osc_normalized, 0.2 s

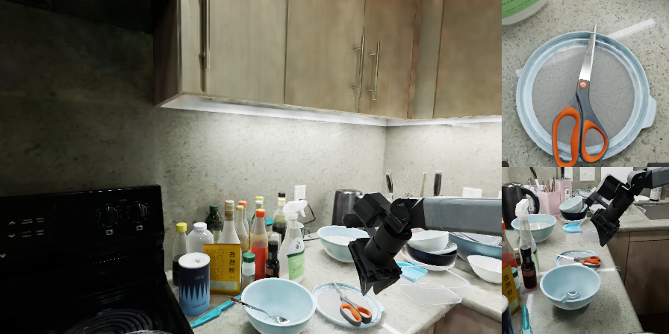R 529 -32 117, 52 -19 -83, -32 -95 1, 29. Camera 173 491 475, 88 -46 -11, -46 -89 2

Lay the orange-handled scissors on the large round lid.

[-0.031, 0.012, 0.007, 0.000, 0.000, 0.000, 0.21]
